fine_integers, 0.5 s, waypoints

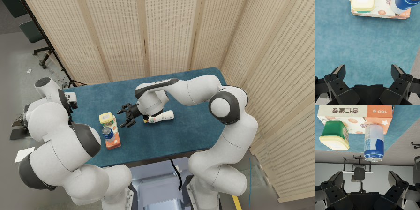R 386 210 213, -15 88 -46, -98 -18 -3, 85. L 409 491 238, -1 1 -100, -96 -27 1, 85. Camera -168 11 1176, 55 -3 -83, -9 -100 -2
38565,20958,21264,-17202,14023,10185,8456,40949,49084,23766,-25041,18951,156,8468

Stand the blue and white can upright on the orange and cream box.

37014,19943,20748,-17639,14336,10391,8500,40943,49077,23769,-25024,18969,144,8453
